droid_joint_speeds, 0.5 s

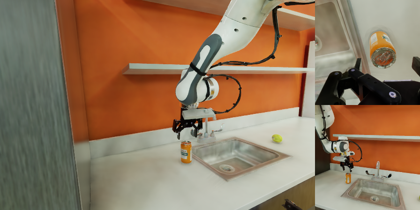R joints 14 14 -10 -129 -3 152 15, 586 30 247, 17 -5 -98, 18 98 -1, 88. Camera -45 454 522, 91 -39 -13, -40 -92 -4

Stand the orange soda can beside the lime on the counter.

[-0.03, 0.11, 0.03, 0.03, 0.01, 0.08, -0.01, 0.01]
